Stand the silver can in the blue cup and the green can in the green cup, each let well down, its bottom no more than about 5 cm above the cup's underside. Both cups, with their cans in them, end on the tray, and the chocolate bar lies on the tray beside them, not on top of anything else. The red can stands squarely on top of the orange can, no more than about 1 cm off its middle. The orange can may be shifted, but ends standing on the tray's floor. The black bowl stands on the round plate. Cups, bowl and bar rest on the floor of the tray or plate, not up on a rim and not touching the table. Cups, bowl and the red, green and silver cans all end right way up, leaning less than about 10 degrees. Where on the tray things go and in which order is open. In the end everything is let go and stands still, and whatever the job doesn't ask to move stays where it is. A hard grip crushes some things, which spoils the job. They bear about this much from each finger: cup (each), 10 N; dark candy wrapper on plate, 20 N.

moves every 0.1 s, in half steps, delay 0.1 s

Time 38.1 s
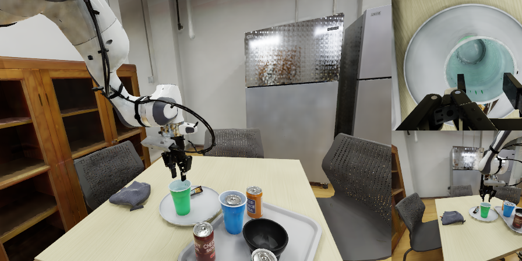C514 R474589417499600499420500560054e436457328

R502518504
R502524504
R502528504
R502532506
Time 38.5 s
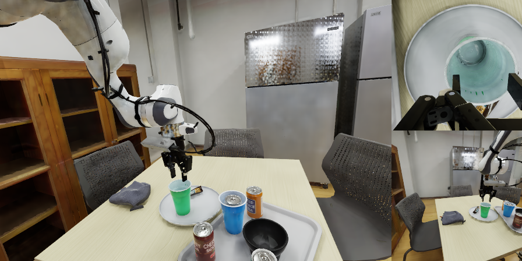C514 R474590417499600499420500560055e436457329

R502534508
R503532510
R503534514
R505534516
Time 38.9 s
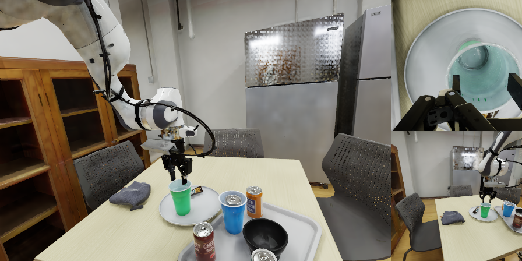C514 R474593416499600498420501560055e436458330

R505532516
R505534516
R503534516
R503532518
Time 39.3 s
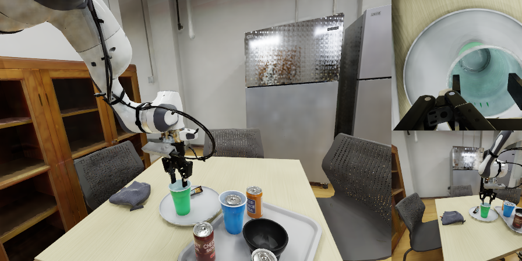C514 R474596415499600497420501560055e436459331

R503534518
R503534518
R505534518
R505534518
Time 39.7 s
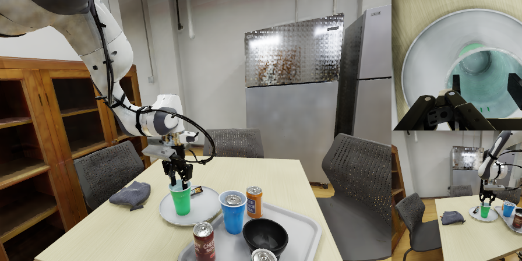C514 R474598415499600497420501560055e437460332

R505534518
R505534520
R503534520
R503536520
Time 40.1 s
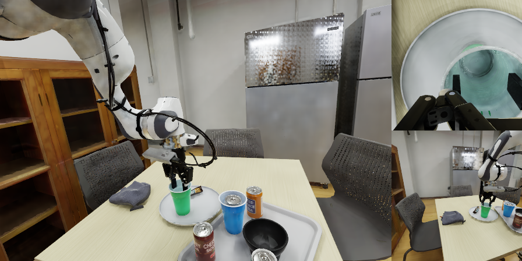C514 R474600415500600498420501560054e437461333

R503538518
R503542518
R500500500500500500500
R500500500
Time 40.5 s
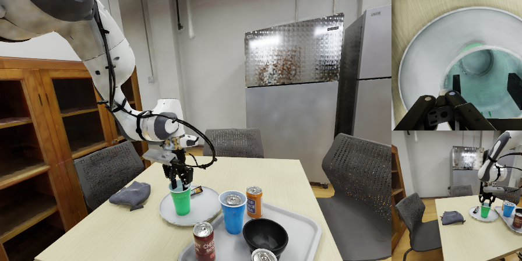C514 R474601416500600498420501560054e437462333

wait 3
R500476500
R500454500
R520410503
R540376504
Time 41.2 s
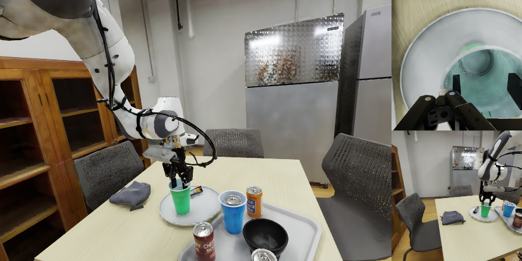C514 R475597416499600498420501560054e437459331

R580358503
R612356500
R641374494
R659394489
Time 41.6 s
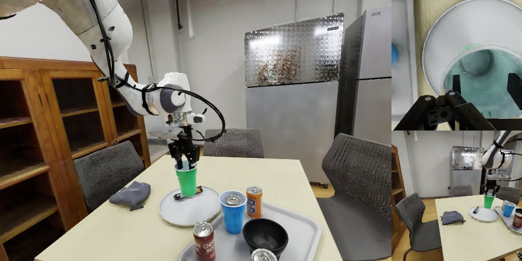C514 R488575415499600498421500561054e439454324

R669418484
R673436482
R676454476
R678470472
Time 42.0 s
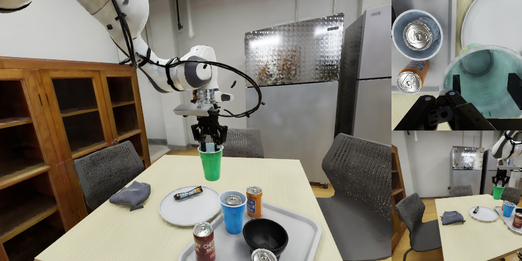C514 R513561409499600498421501561054e445454321

R678492464
R677510460502496500500
R669538454
R663558447
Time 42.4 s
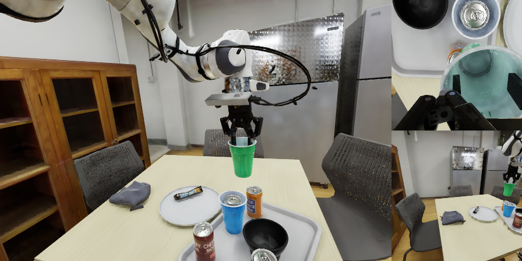C514 R539558398501600498421502561054e454458321

R647592446
R635616450
R608644464
R589660479506496498500
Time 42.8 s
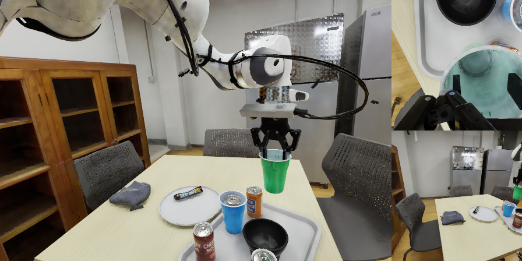C514 R558571385499600497421501562054e465466322

R562656500506496498500
R543644515506496498500
R531614526506496498500
R524588529508496496500
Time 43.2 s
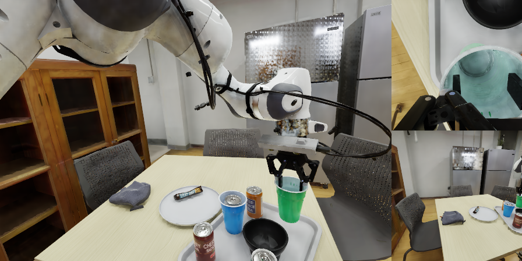C514 R564592380498600496421501561054e472476325

R520564529508496496500
R518550527508496498500
R517538525508498498500
R517532523508498498500
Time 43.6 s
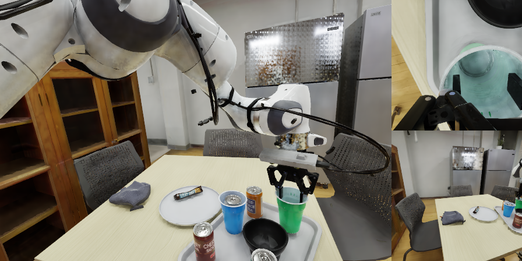C514 R565598381498600496421501561054e474481327

R515528521508498498500
R513524521508498498500
R513520521508496498487
R513520521508496498487
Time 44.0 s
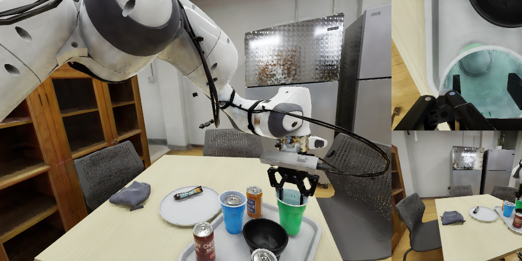C514 R565599381498600496421501561052e474482327

R513520521508498498490
R511520521508498498500
R511518517506498498500
R500500500500500500500
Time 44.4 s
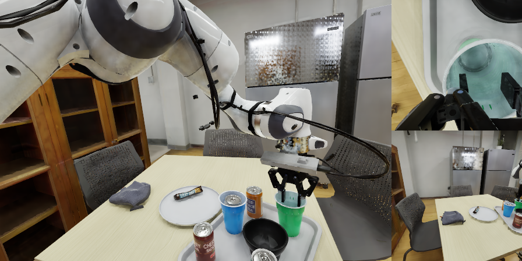C514 R566601383499600499420500560041e475483327

R500500500500500500500
R498494500
R498494500
R498496498
R496496498
R496496498
R487478489
R477460483
R477438483
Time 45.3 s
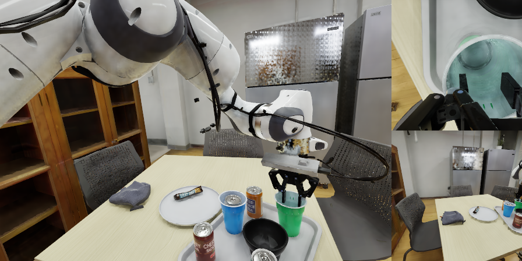C514 R566601384499600499420500560041e475482327

R477420481
R451414447
R423416411
R389434369494500504539
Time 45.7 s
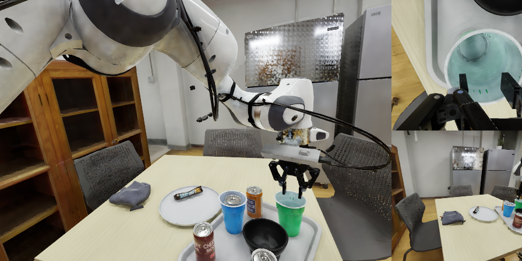C514 R565591381499600501421499561041e471475324

R369448342496498502539
R356466329496498500536
R346478323496498500526
R349488333496498498518
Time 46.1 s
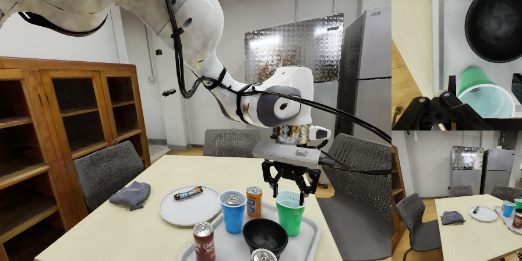C514 R552587362498600500421498562071e463460315

R355494345498496498508
R373502370
R390506391
R416512421
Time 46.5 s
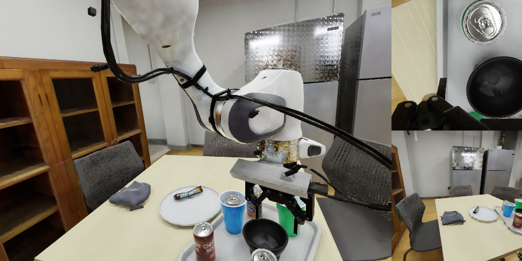C514 R536589342498600500421499562080e455450305

R437516444
R460508466
R473500478
R483492487
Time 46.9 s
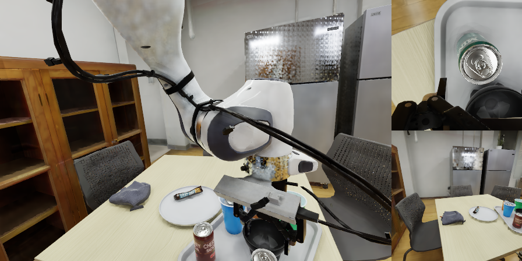C514 R530592336498600500421499561080e453447302

R486488491
R486488491
R486488491
R486488491
R490490493
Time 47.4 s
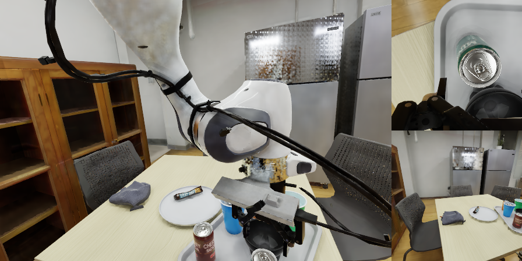C514 R529592336499600500420499560080e452447301

R494494496
hold
hold
R502504500
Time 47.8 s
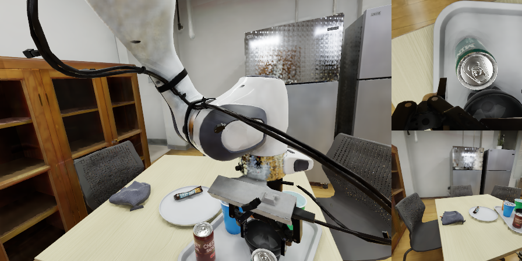C514 R528590335499600500420499560080e451446300

R504504500
R504504500
R504504500
R504504500
R504504500
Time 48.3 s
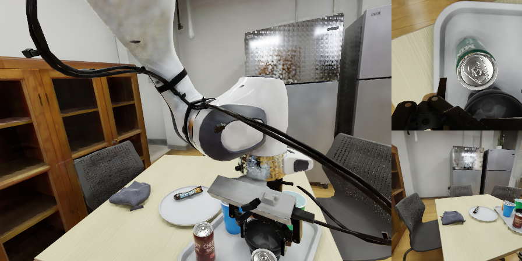C514 R528590335499600500420499560080e451446300

R504504500
R504504500
R504504500
R504504500
R504502502
hold
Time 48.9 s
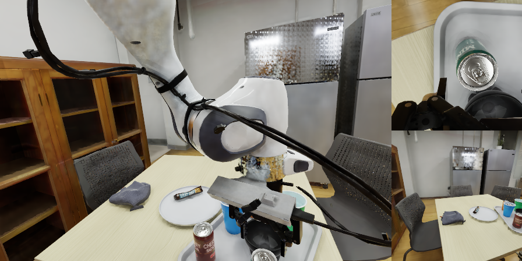C514 R528591335499600500420500560080e451446300

R504500502
hold
hold
hold
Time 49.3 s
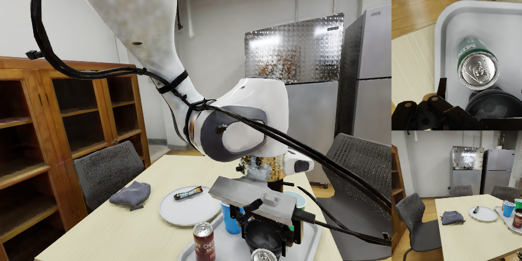C514 R529591335499600499420500560080e452446301

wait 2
R500516502
R502534502
R502552504
R502566506
R502562508
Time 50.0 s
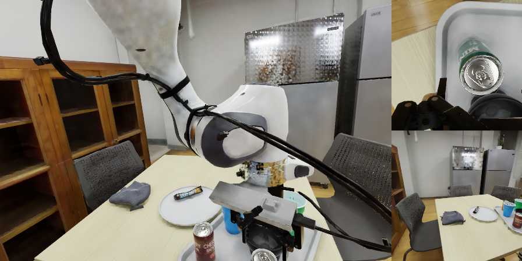C514 R529596335500600498420501560080e454448303

R504554506
R506534506
R506516506
R504504506
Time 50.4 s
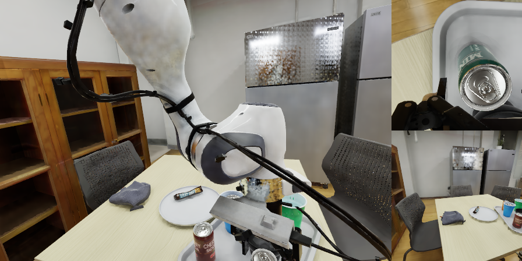C514 R529603335500600497420502561080e457451307

R502500506506500500500
R500498506506500500460
R500500506506500502460
R500500504506498502460
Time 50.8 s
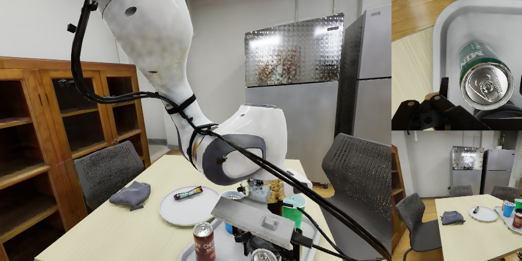C514 R529603335499600498421501561067e458452307

R500500502504498500460
R500498500502500500460
R498498500500500500460
R498498500500500500460
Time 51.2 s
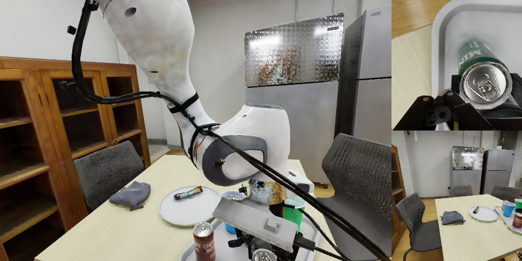C514 R529603336499600499420500560057e458452307

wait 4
R498478500
R498456500
R502412504
R502372506
R511336519
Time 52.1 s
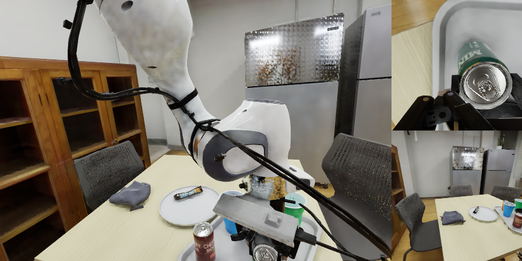C514 R531597337500600500420500560057e455449304

R518316531
R535322552
R550336569
R571372588494504500490
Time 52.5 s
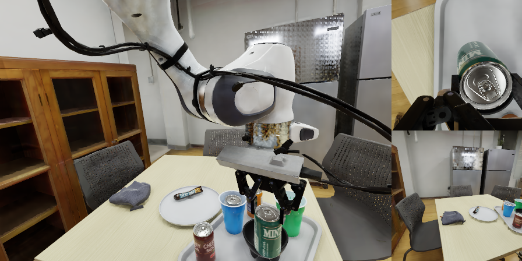C514 R535571345499600503419497559057e448444297

R588402603492504500490
R601442616490504499490
R613474629490504501490
R611508629490504503490
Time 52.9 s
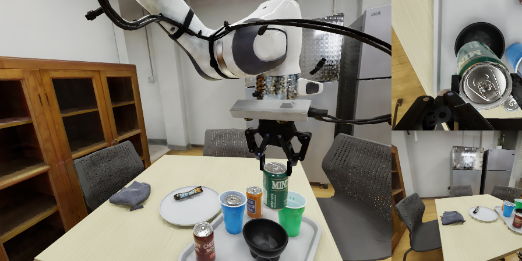C514 R546556360500600504419498559057e451447302

R607530624490504503490
R594544604490504503490
R583548587492504502490
R565544560494506502490
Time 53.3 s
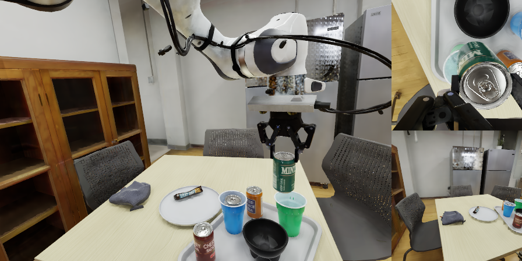C514 R558561377500600502419499558057e460457314

R548540541494506502490
R531524524496506502490
R517510513496506502490
R510498507496506502490
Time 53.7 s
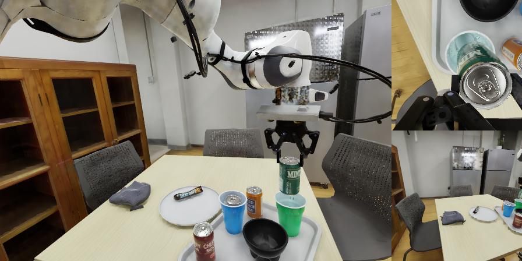C514 R564567382500600501419500558057e466465320

R504492504496506504490
R502492502496506504490
R502496500496504502490
hold
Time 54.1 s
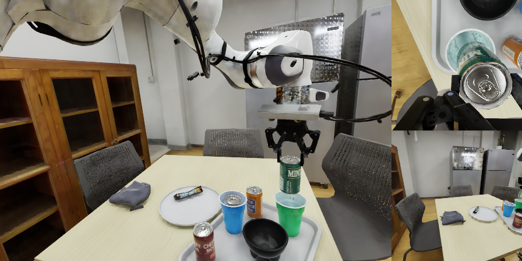C514 R564566382499600501420499559057e466466320

hold
hold
hold
hold
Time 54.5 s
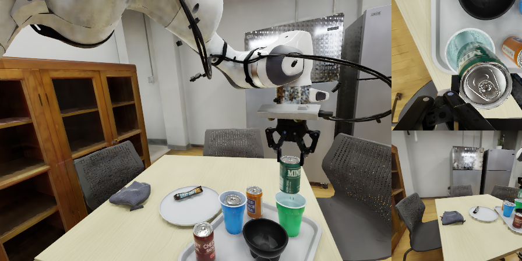C514 R564566383499600500420499560057e467467321

R502498496
R500496496
R500498496
R500498496
R500498496
hold
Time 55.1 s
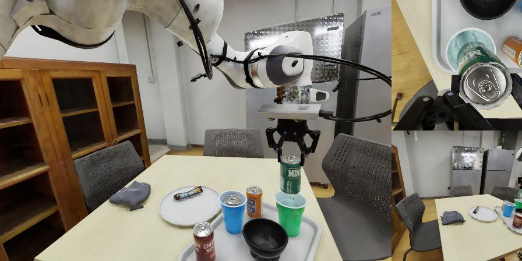C514 R564566382499600499420500560057e467467321

hold
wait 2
R500520504
R501540510
R505580514
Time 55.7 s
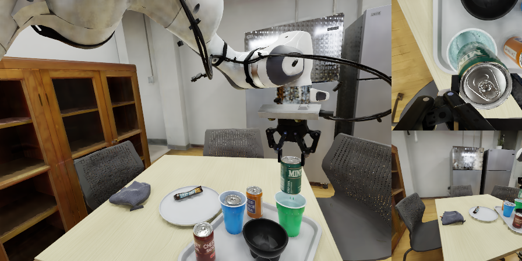C514 R564567382499600499420500560057e467468322

R507616520
R511626523
R509624521
R509598517506502500490
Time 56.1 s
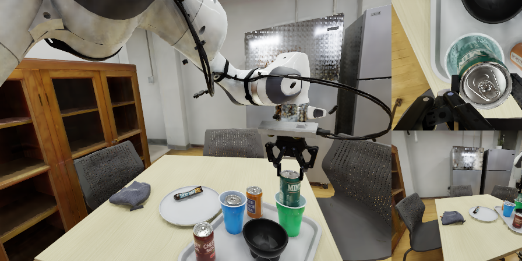C514 R564583383499600496419502559057e470473325

R511574517508502500490
R511548517510504501490
R511534519510502499490
R509524519510502499490
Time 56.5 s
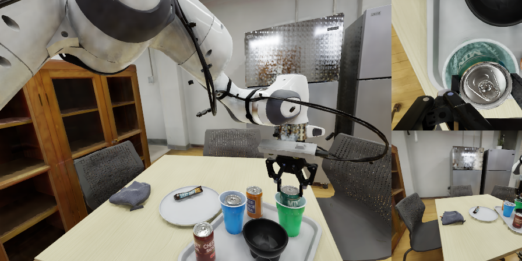C514 R564592382499600495420502560057e472478327

R505522518508502498490
R505518518508502500514
R505514516508502500509
R505512516508502500509
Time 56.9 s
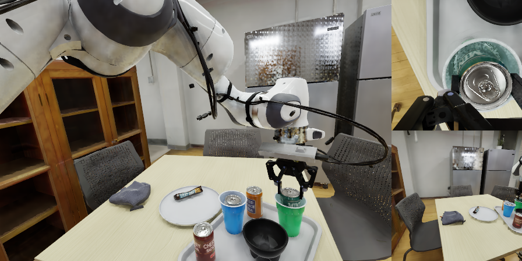C514 R565593383499600496420502560063e472479327

R503512516508502500500
R501514514508502500500
R499516512508502502500
R501516510506502500500
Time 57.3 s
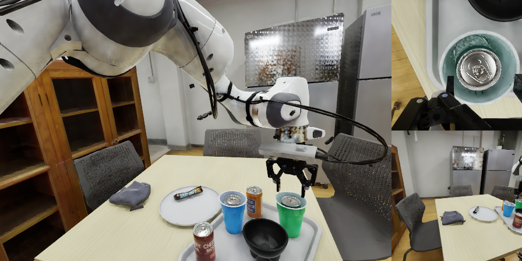C514 R565593384499600497420501560066e472479327

R502514506
R502508504
hold
hold
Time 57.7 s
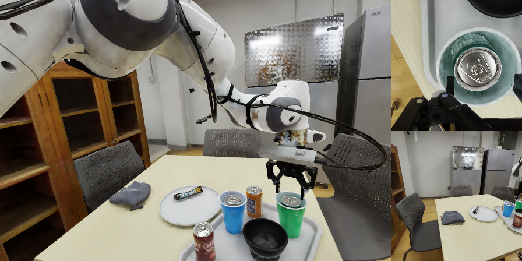C514 R565595385499600499421500561066e473480327

R500496500
hold
hold
hold
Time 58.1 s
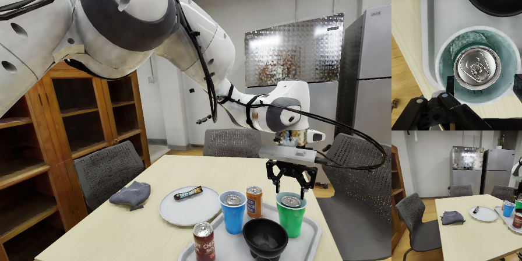C514 R565595385499600499420500561066e473479327

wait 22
R486484493
R475470491
R433460478500500500515
R394456466500498500515
R356464454500498500511
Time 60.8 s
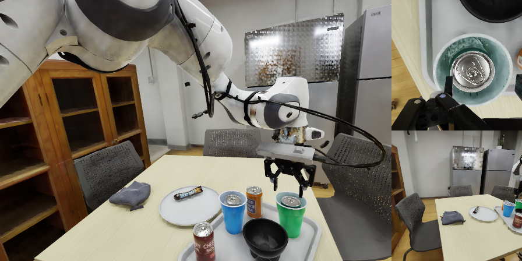C514 R560591383498600500421499561078e469473325

R331470442
R318480433
R314484427
R316490425498502494500
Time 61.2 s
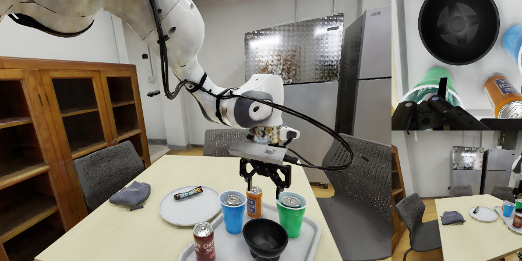C514 R536589376496600500420497560080e457459319

R320492427498502494500
R336496434500502492500
R353500441500502492500
R381504451500502492500
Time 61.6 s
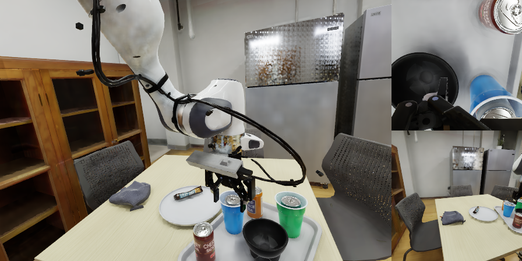C514 R509591367496600499420498560080e446448311

R404506460502502492500
R439510474502502492500
R465514486502502494500
R488506497502502494500
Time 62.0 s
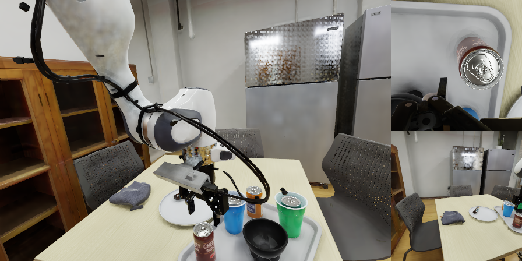C514 R495594360496600498420498560080e441444305

R504500508502502494500
R511494515502502494500
R513490519502502494500
R515490519502502494500
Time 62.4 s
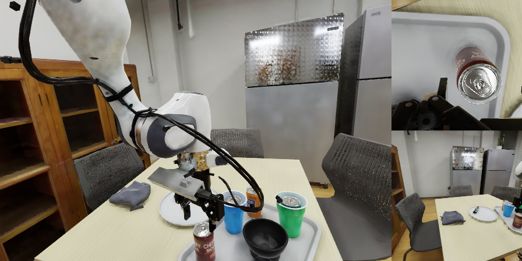C514 R494595359496600498420498560080e441444305

R515490519502502494500
R513492517502502494500
R509494513
R508496508
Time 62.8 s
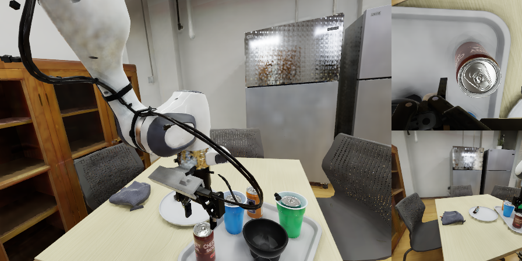C514 R495594361499600500420499561080e441444305

R506500504
hold
hold
hold
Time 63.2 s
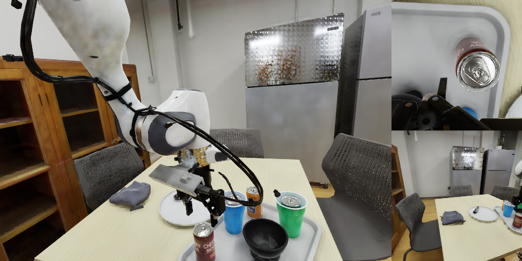C514 R495594361499600500420500561080e441444305

hold
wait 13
R500516498
R502534498
R502552500
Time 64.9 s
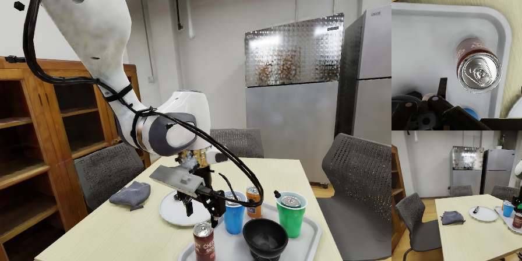C514 R496595361499600499421500561080e441445307

R500564502
R498560506
R498552508
R499532510
